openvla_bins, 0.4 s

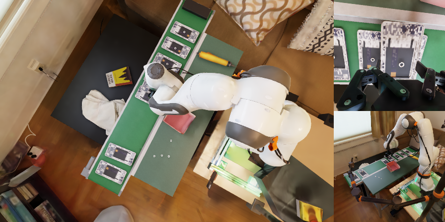R -59 -123 1099, -3 10 99, -43 90 -11, 80. Camera 1407, 0 -10 -100

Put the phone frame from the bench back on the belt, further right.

102 157 130 127 128 128 113
